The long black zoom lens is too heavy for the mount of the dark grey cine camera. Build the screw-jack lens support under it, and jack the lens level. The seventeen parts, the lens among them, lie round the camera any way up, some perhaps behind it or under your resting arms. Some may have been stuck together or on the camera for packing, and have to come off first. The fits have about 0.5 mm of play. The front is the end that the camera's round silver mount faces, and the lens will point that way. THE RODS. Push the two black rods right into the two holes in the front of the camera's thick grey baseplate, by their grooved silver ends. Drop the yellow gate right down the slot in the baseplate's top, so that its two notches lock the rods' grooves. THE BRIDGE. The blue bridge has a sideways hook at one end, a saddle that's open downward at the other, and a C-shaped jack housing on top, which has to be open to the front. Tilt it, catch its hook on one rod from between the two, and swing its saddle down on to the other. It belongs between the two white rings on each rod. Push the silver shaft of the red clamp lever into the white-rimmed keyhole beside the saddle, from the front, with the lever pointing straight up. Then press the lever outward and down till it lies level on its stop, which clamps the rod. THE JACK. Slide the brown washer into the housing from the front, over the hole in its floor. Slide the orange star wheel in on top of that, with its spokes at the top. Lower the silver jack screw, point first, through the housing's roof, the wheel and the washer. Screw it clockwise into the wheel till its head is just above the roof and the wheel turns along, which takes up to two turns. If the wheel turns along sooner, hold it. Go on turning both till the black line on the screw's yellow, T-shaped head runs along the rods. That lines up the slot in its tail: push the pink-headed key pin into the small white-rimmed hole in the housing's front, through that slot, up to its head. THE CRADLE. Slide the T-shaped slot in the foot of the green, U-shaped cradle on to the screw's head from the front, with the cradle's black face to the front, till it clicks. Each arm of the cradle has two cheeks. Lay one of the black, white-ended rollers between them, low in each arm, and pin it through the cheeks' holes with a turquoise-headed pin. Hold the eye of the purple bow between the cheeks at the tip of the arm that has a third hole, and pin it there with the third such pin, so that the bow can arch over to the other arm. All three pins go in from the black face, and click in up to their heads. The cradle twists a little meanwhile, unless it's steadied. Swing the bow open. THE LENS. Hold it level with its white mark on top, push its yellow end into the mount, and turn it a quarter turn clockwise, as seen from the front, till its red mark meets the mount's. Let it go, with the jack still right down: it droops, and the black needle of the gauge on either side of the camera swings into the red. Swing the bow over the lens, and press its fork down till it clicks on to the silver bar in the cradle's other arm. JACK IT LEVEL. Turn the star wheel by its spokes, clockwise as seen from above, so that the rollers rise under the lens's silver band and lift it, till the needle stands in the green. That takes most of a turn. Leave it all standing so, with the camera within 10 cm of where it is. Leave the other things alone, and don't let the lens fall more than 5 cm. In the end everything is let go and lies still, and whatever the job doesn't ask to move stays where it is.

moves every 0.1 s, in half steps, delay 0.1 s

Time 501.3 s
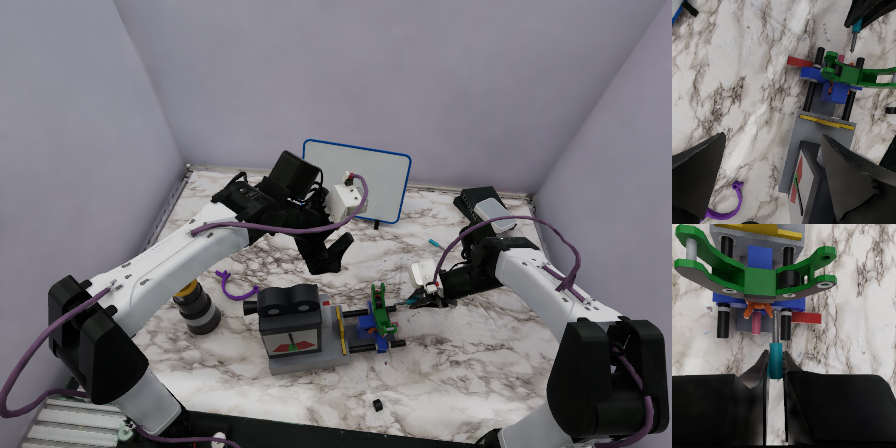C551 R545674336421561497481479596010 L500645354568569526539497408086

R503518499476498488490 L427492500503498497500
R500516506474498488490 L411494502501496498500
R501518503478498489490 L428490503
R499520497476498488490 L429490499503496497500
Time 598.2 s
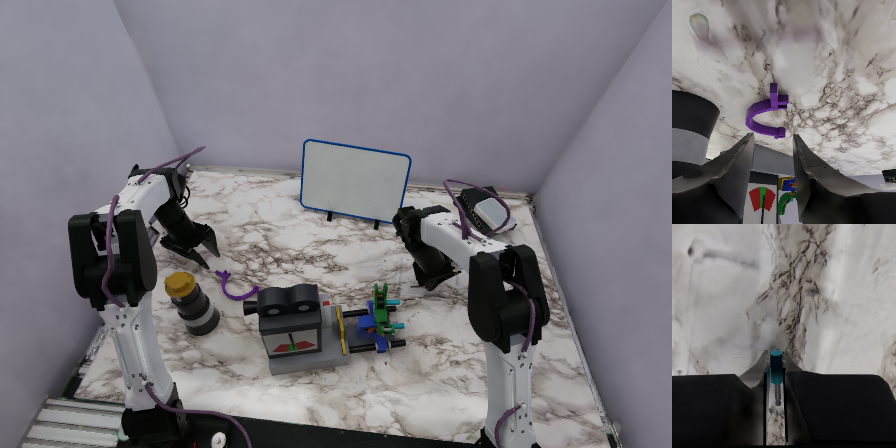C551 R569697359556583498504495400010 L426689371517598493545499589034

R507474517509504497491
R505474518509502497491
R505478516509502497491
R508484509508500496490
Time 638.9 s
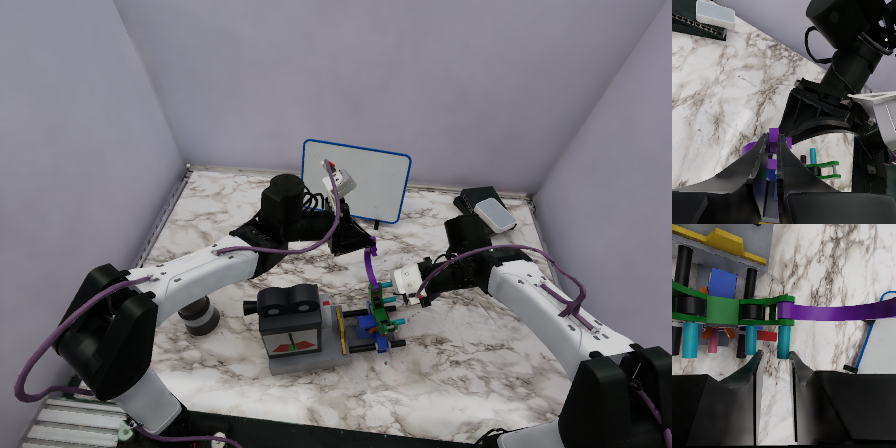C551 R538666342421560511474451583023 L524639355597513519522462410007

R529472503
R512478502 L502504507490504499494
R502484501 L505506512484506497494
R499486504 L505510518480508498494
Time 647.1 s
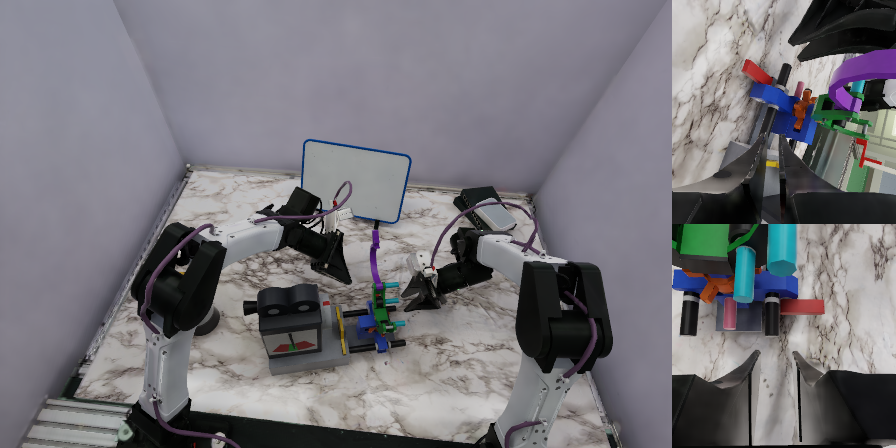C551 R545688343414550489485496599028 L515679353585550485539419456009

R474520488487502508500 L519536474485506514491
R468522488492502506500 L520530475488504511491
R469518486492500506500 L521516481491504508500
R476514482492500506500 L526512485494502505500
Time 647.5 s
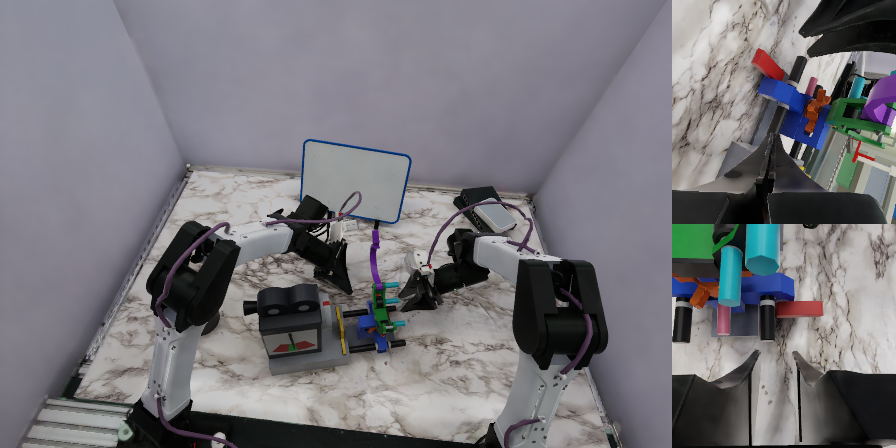C551 R542691343414549489486498599028 L517687350582554479544419461000

R486506485492500506500 L529504488
R492504485492502506500 L532502491
R493504483492500506500 L527498494
R493506481492500506500 L525500495
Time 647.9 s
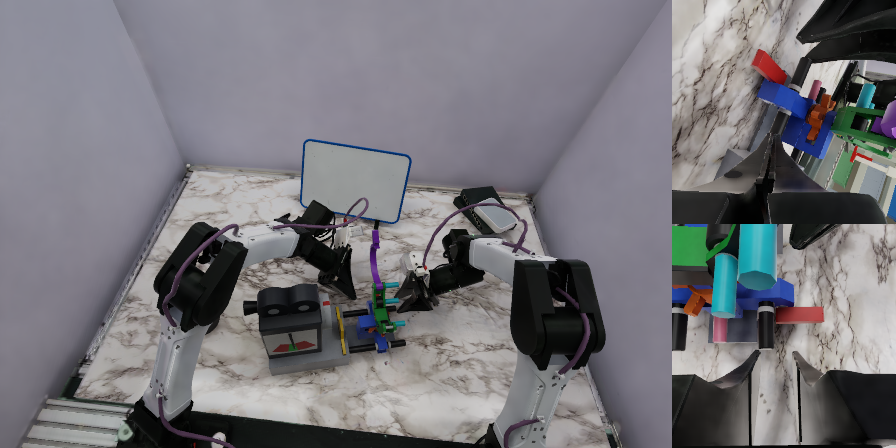C551 R541692344413549490487497599028 L520688348581555479545419462000

R493504483492500504500 L523502495
R496504486493500502500 L525502493
R496502492 L526504489
R497500495 L524506489
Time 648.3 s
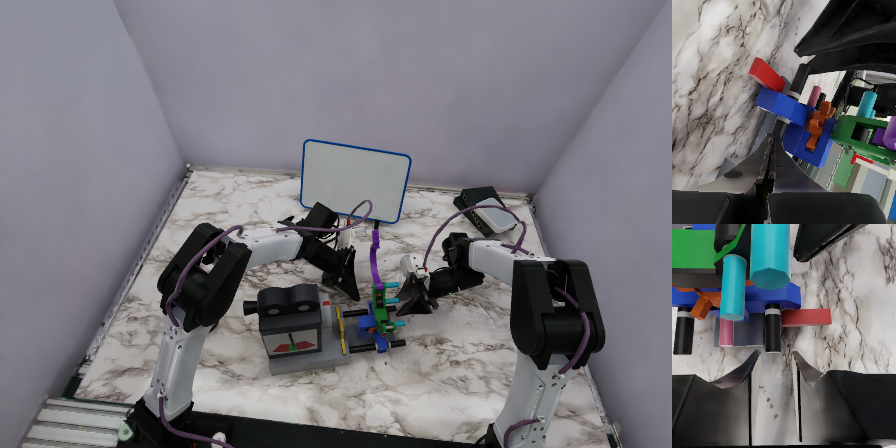C551 R541692342412547489487500599028 L522689348581555479545419462000

R497500495 L519504491
L513502493
L508500494
L508498494
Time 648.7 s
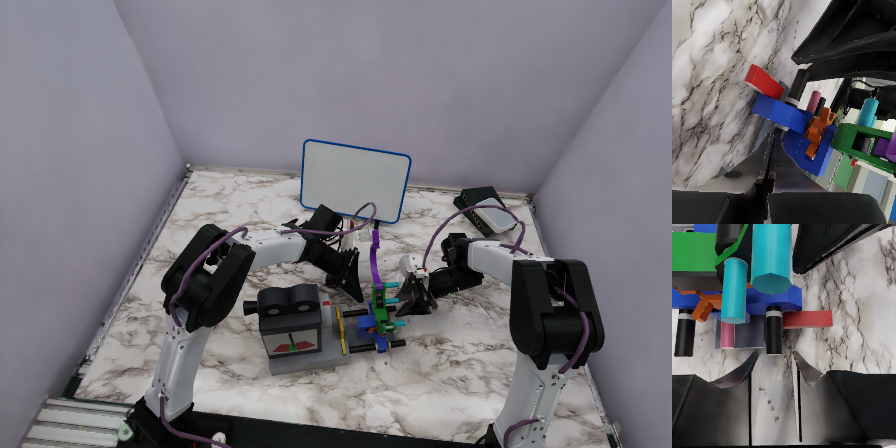C551 R540692342412547488487500599028 L523690348581555479545419462000

L506498494
L506500494
L506498494
L506498495
L503498497
hold
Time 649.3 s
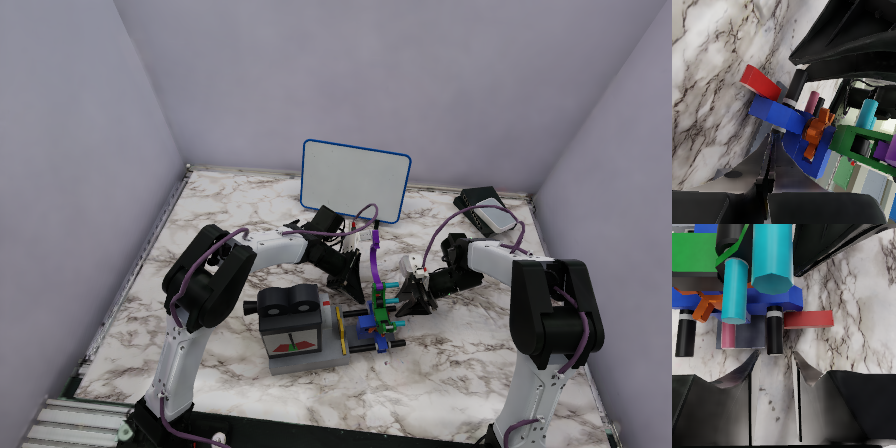C551 R540692342412547488487501599028 L524690347581555478544419462000

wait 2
R496500499 L504500501
R490500499 L506502500
R485500500 L511504499
R482498503 L513504500
R482496509508500500500 L515502500
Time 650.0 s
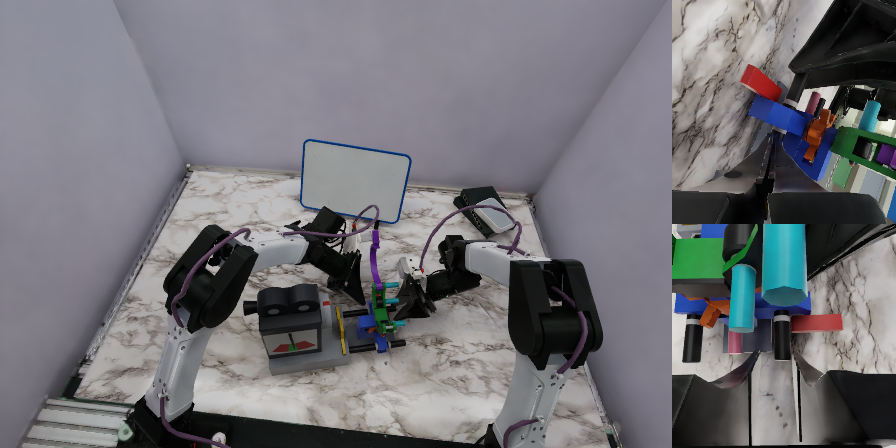C551 R539693339413547486486505599028 L524691346580555478545419463000

R482494511510502501500 L514500502
R488492513510502501477 L513496504
R492488512510502501477 L511494505
R495484509508502502484 L511494505
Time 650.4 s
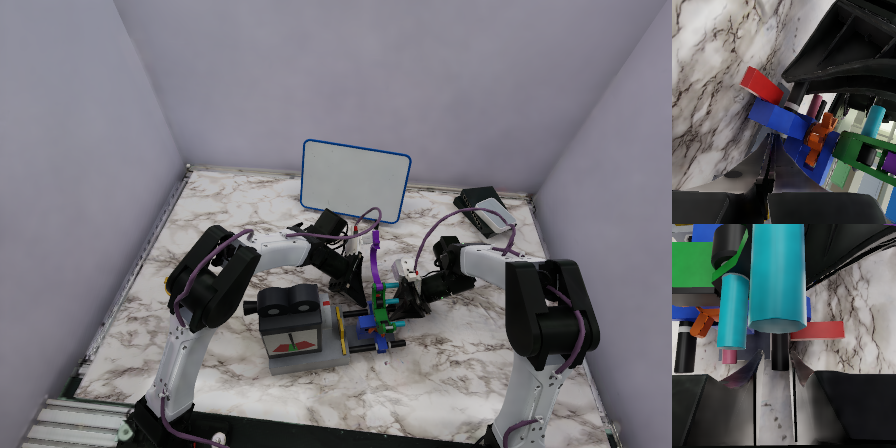C551 R537695340413547487486502599015 L525692345580555478546419464000

R497484501502502501492 L511494505
R497484501502500501492 L511494505505502497500
R497484503502500501492 L509494505505502497500
R497484501 L509494505505502497500
R497484501 L509494505506502495500
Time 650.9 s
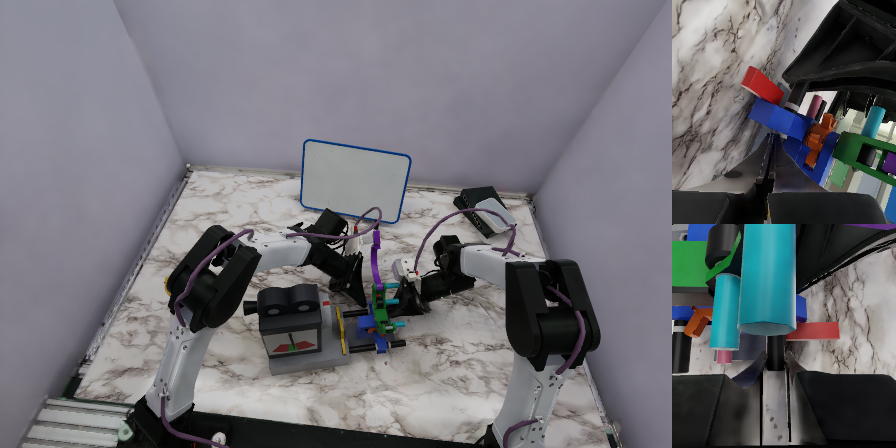C551 R537694340413547487487502599015 L525692345580556477546419464000

R497484503 L509494505506502495500
R497486503 L507494504
R495488503 L507496504
R495488503 L507496504
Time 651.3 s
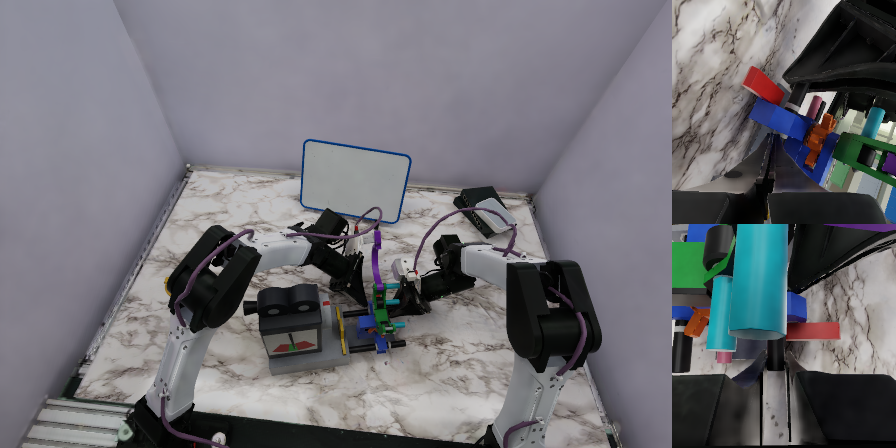C551 R537694340413548487487502599015 L525691346580555477546419464000

R495488503 L507496504
R495488503 L506496506
R495490503 L507496504
R495492503 L509496505
R496494501 L509496505
R496496501 L511496505
R496496501 L511496505
R494498500 L513496506
R494498500 L513496504505500497500
R494498500 L513496506506500495500
R494498500 L513496506506500495500
R494498500 L513496506506500495500
R496498501 L513496506506500495500
R496498501 L513496506506502495500
R496498501 L513496506506502495500
R496498501 L513496506506502495500
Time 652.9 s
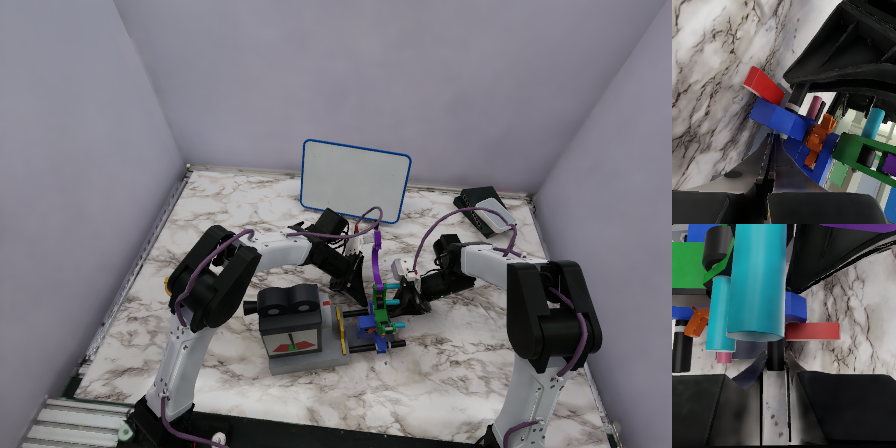C551 R537694340413548487487502599015 L525691346580556477546419464000

R496498501 L513496506506500495500
R496498501 L513496506506502495500
R494500498 L515492505508502494500
R493502496 L519490506509502492500
R492504493499498504490 L520486508511502491500
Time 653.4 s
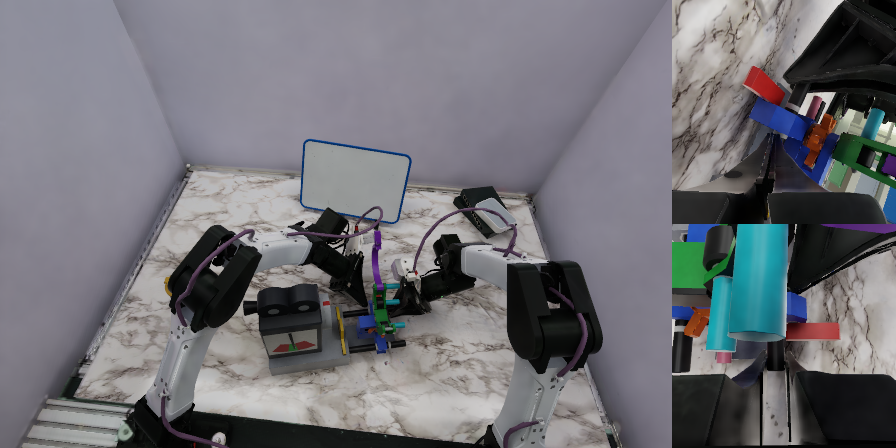C551 R537694340413549488487501599015 L525691346580556477547419465000

R490508493 L524484510512502489500
R490508493 L524484510512502489500
R490506493 L524484510512502489500
R490506493 L524484510512502489500
R490506493 L524484510512502489500
R490506493 L524484510512502489500
R490506493 L524484510512502489500
R490506493 L524484510512502489500
R490506493 L524484510512502489500
R488508490495498503490 L528480511512504487500
R485508487494498505490 L532476512515504486500
R483508486492496504490 L536474513518504483500
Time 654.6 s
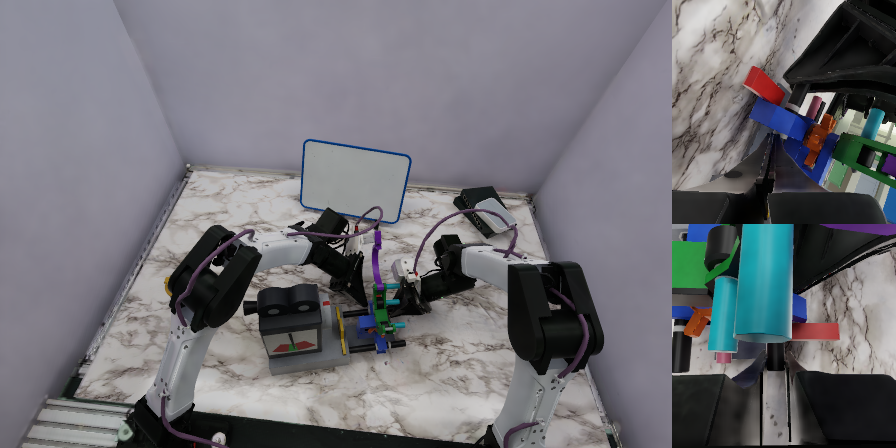C551 R537694340413549488487500599015 L525691346580556477547419465000

R482508484492496504490 L538470514519504481500
R482508484492496506490 L538470514519504481500
R482508484492496506490 L538470514519504481500
R482508484492496504490 L538470514518504483500
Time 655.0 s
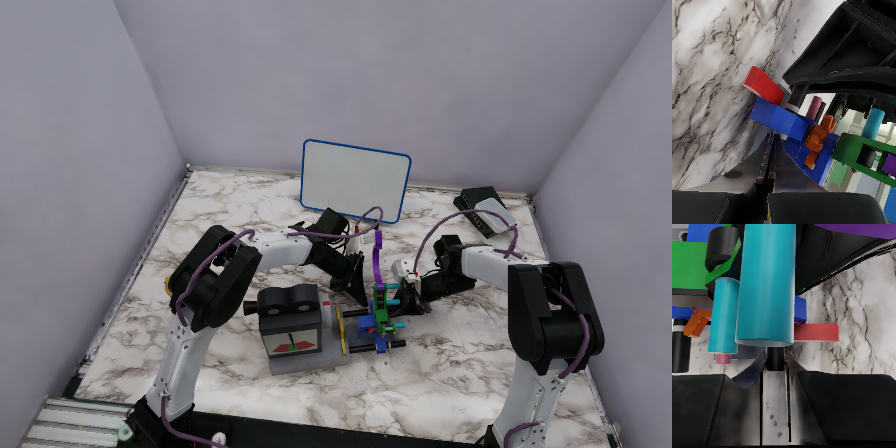C551 R537694340413549488487500599015 L526691346580556477546419464000

R482508484492496504490 L536470513518504483500
R482508484492496506490 L536470513518504483500
R482508484492496506490 L536470513518504483500
R482508484492496504490 L536470513518504483500
R482508484492496504490 L536470513518504483500
R482508484492496506490 L538468514519504481500
R480508483490496505490 L539466514519504481500
R478508483490496505490 L541464515519504479500
R478508483490496505490 L543462516522504477500
R478508483490496505490 L543462516521504479500
R478508483490496505490 L543464516521504479500
R478508483490496505490 L543462516522506477500
R478508483490496505490 L543462516522506477500
R478508483492496506490 L543462516521506479500
R478508483492496506490 L543462516521506479500
R478508483492496506490 L543462516522504477500
R478508483492496506490 L543462516522504477500
R477508480489494507490 L546460514522506477500
R475508480489494507490 L550456514522506476500
R473508479489494507490 L553452512523508474500
R472508476489494507490 L555450511524508472500
R472508476489494507490 L555450511524508472500
R472508476489494507490 L555450511524508472500
R474508477489494507490 L555450511524508472500
R474508477489494507490 L555450511524508472500
R474508477489494507490 L555450511524508472500
R474508477489494507490 L555450511524508472500
R472508476489494507490 L555450511524508472500
R472508476489494507490 L555450511524508472500
R480506483492496506490 L539464508517506478500
R487504489494498505490 L525476506511504487500
R487504489494496505490 L525476506511504487500
R492504493497498503490 L516486503507504492500
R495502496497498501490 L506492502504502495500
R500500500500500500490 L500500500501500498500
L500500500
R498500499500500500515
R498502499500500500515
R498502499500500500514
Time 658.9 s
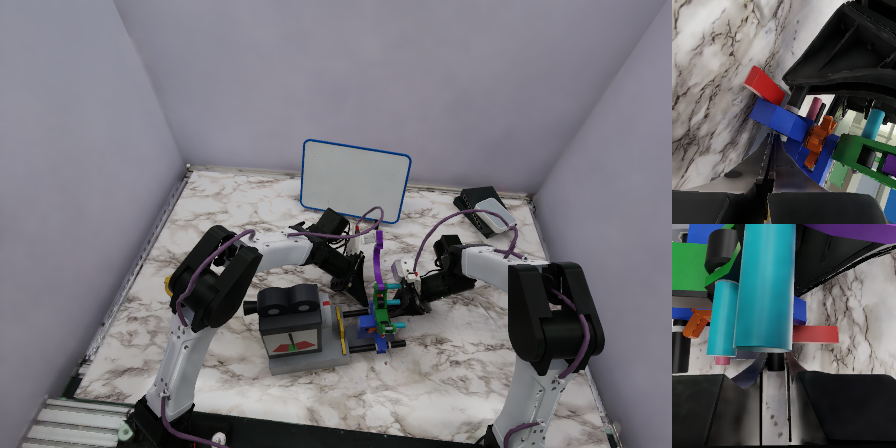C551 R535691340412545488486499599027 L526692346580556477547419464000

R514520502498500493500
R526538504496502486500
R527542502494502486500
R523542501496502486500
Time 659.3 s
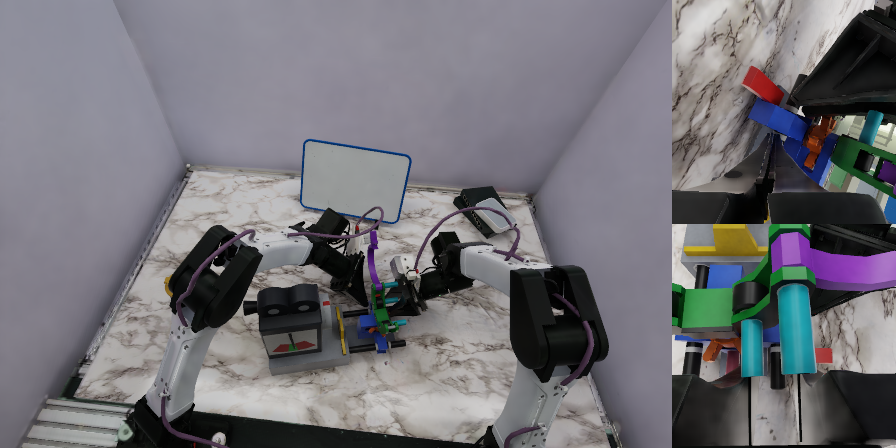C551 R533689340410543488486498599029 L526692346580556477547419464000

R530536503496502486500 L496496499
R532526504498500487500 L494494500
R530514503501500490500 L493492502
R526506504502498492500 L491490503
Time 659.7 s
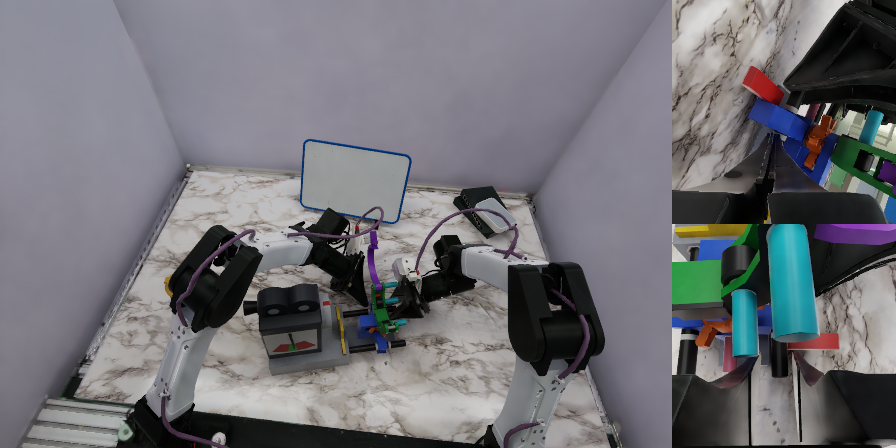C551 R537693339412545488487502599029 L526692346580556477547419464000

R523498507504496493500 L489488503
R522496509504496493500 L486486504
R518498508504496495500 L486486504
R513500504504498495500 L487486502
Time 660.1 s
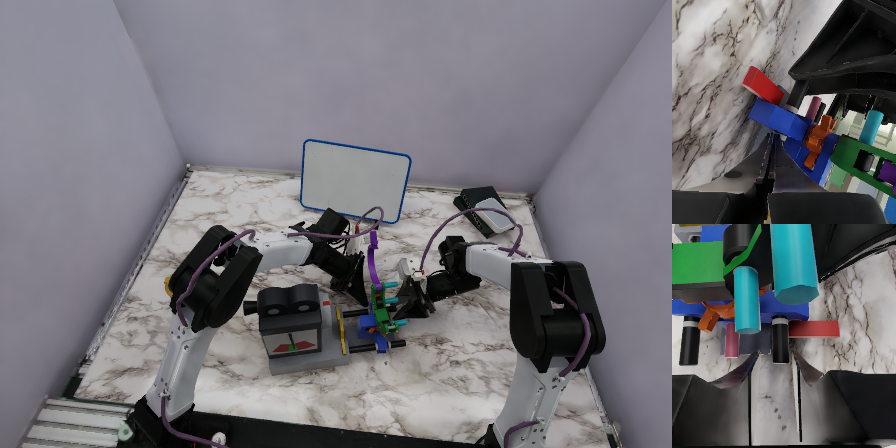C551 R539692340412546488487501599029 L526692346580556477547419464000

R510502503504498495500 L487486500
R505502504504498495500 L487486500
R505502504504498495500 L487486500
R505502504504498495500 L487486500
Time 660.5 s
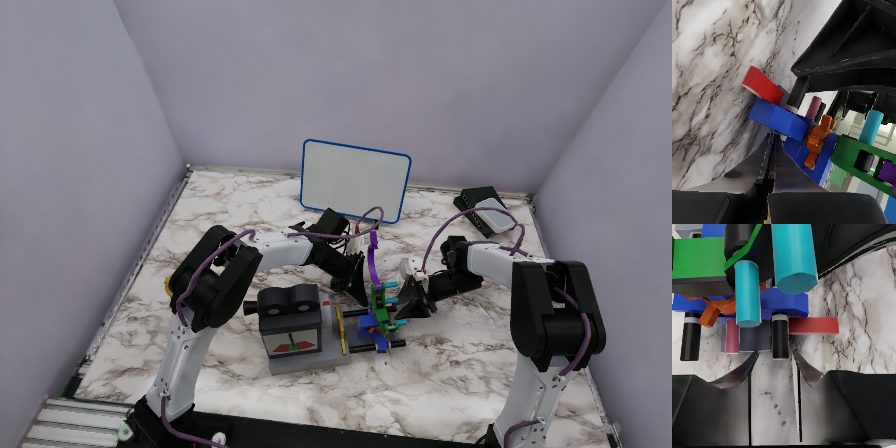C551 R540693340412546488487501599029 L526692346580556477546419464000

R505502504 L487486500
R503500503 L490486499
R501498504 L490488499
R501498504 L493488496
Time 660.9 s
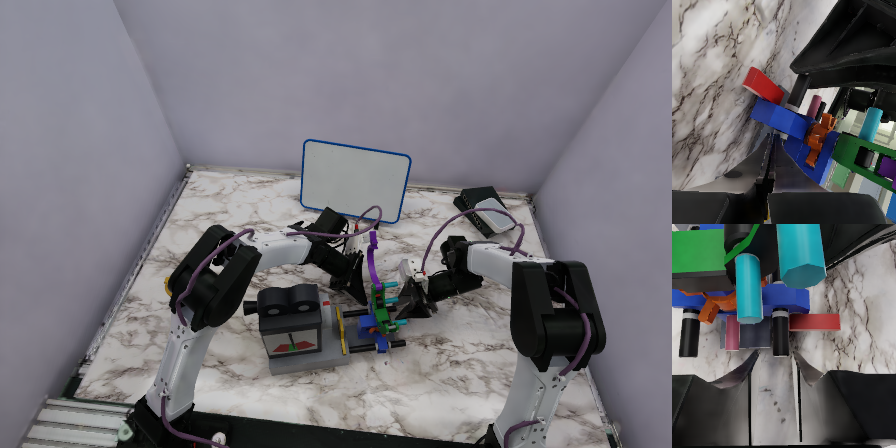C551 R541693340413548488486501599029 L525691347581555478545419463000

R499496504 L494490492
L496496492
L496502492
L495508494496500505500
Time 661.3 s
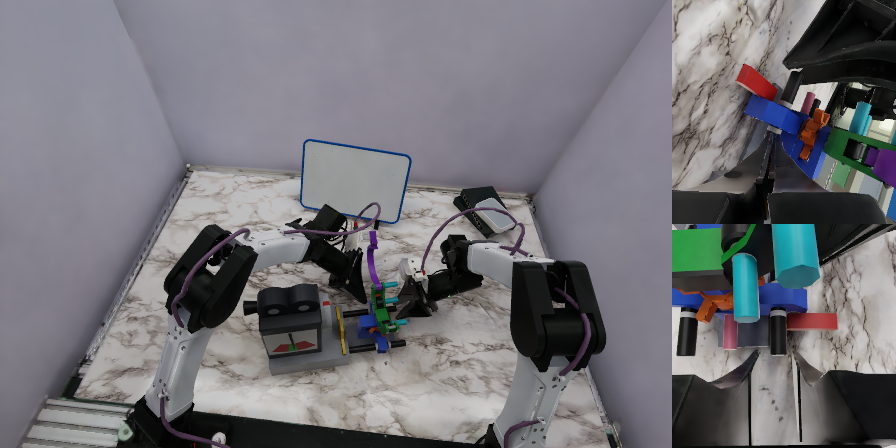C551 R541693341413548488486500599029 L525689346581554478544419463000

L497508495
L499508497
L500506500
L501506503
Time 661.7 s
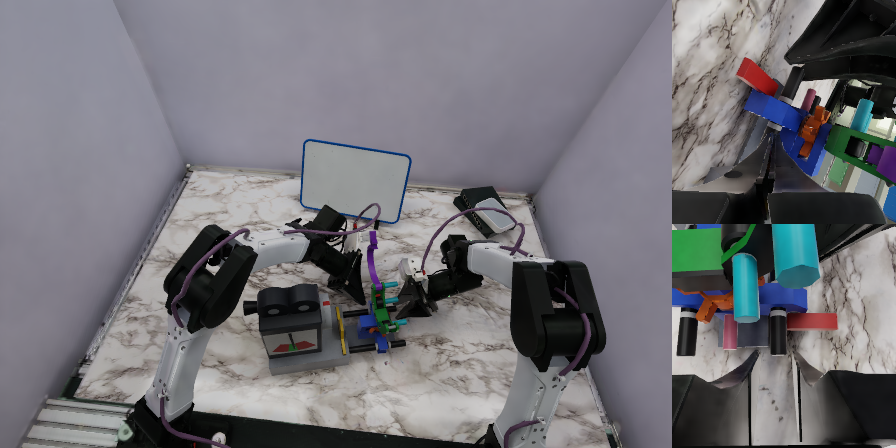C551 R541693341413548488486500599029 L524689346580555476546419464000

L501506503
L501504503
L501504503
L501504503
L503504503
L501504503
L501504503
L501504503
R515466507497502501500 L489470515
R529434513497504501500 L474438530497496501500
R535404523496512501500 L453412542494488505514
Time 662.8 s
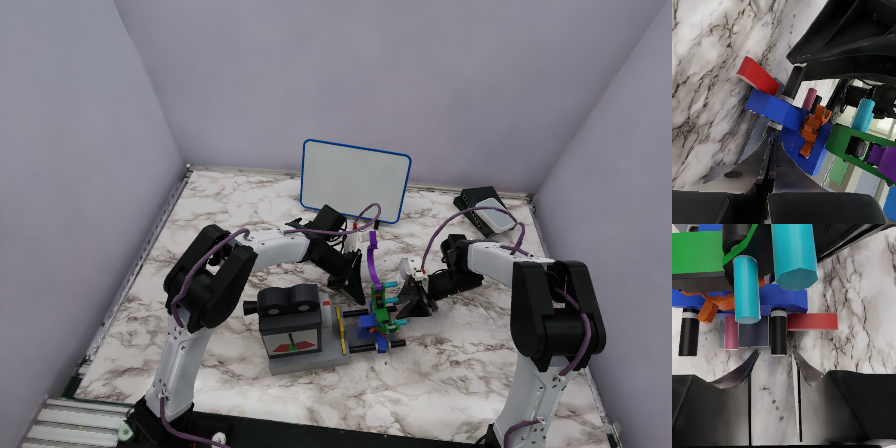C551 R542690342413548488487501599029 L524687346579556476546419464000

R536392524491520501500 L434400549490480505507
R526388519483530501500 L415402536482470509511
R517384520478536504500 L408402528480464510500
R514386523474544504505 L404406518477458512511
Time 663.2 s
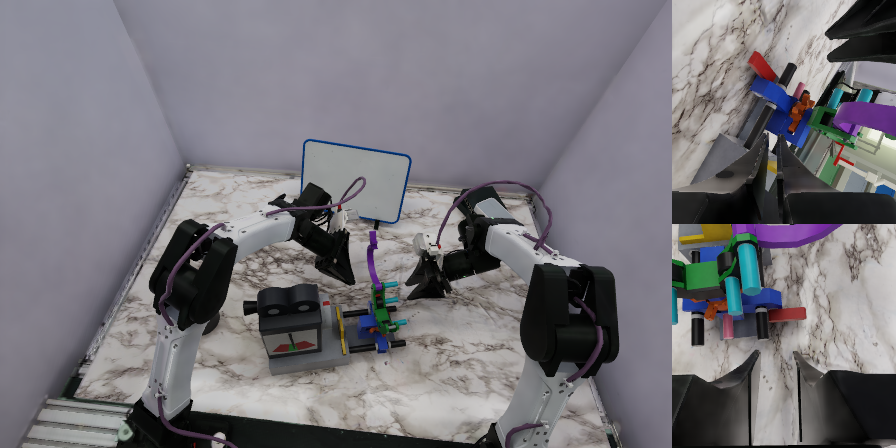C551 R547675348413549497498503600029 L513676355580558484553419473011

R512386529473548506505 L402414513472454514508
R513386533473550506506 L400428504468450515512
R512386542475552507500 L399442495464450516507
R513388544477550505500 L401454488462450513512
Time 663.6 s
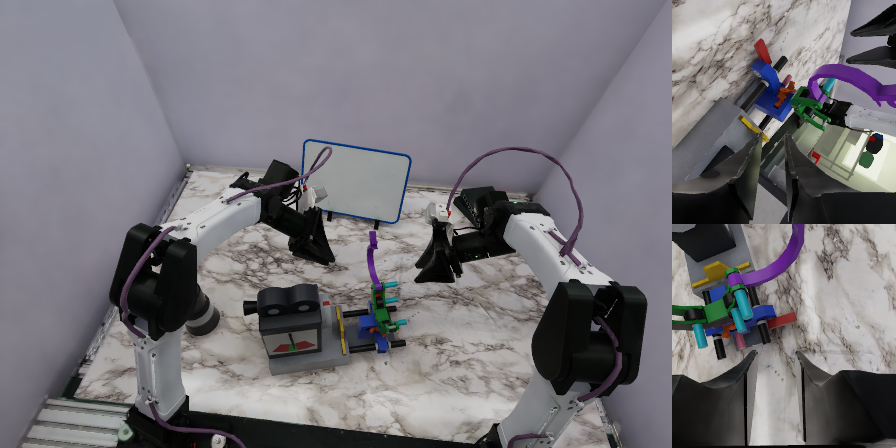C551 R549660351413549510520517596035 L499663359579561497561421493024

R513394544479550506500 L407456483465452512508
R513420538484540503500 L430468482470462509506
R515422538485540500500 L433468479470462507507
R518420541486540498500 L434470477470462507507
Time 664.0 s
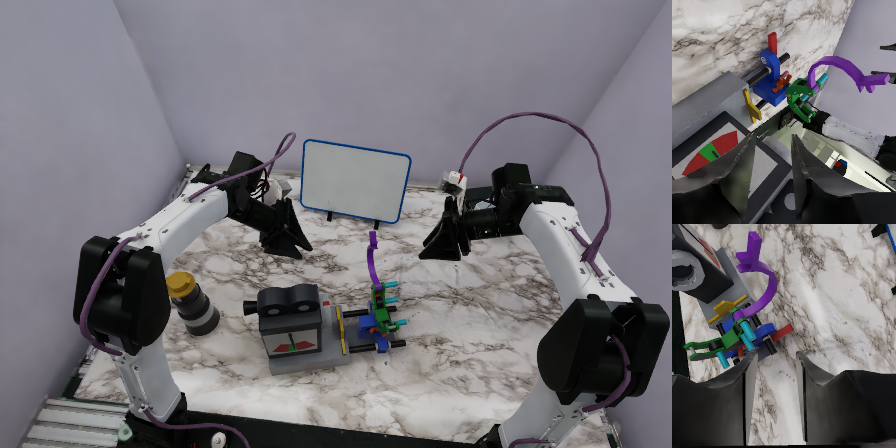C551 R549647356415548521538528588035 L487656359576564505563424513033

R518430537492534498500 L442478478473466506505
R514454528496524499500 L432472477473460506508
R512486514494516498500 L429470472471458506507
R511496512499510497500 L421470465467452506512
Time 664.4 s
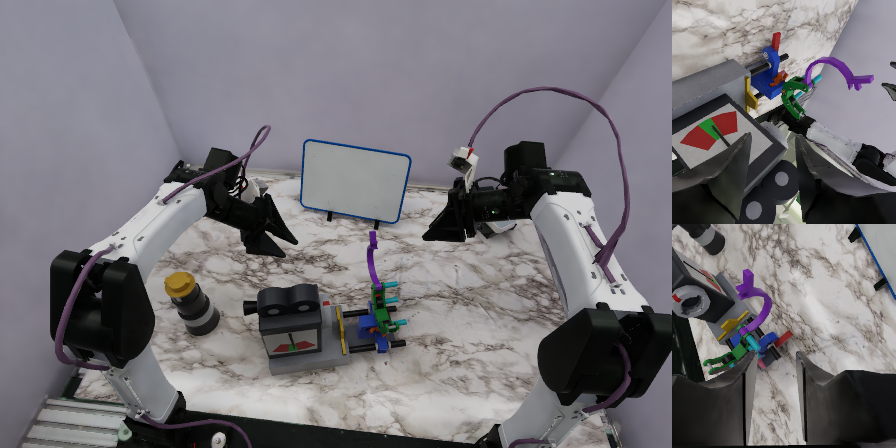C551 R550638359418550529548533581035 L478651357573567512562428531044

R508496513503508497500 L416466461465448506508
R508496513506506495500 L420470456465446506512
R508494513508504496500 L423476451463446505508
R508494513509502497500 L428482448461446503512
